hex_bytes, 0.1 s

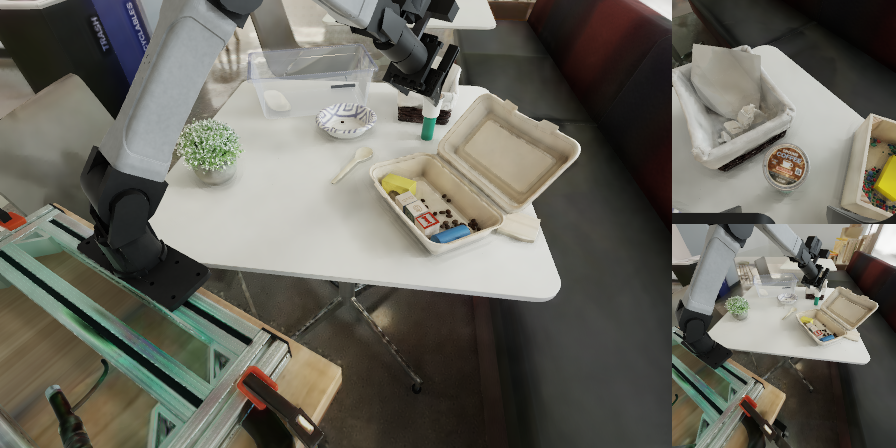R 171 331 720, 57 61 55, 69 1 -73, 74. Camera 450, -2 70 71, 100 3 0

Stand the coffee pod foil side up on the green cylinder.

80B8007F07FF80A7FE000
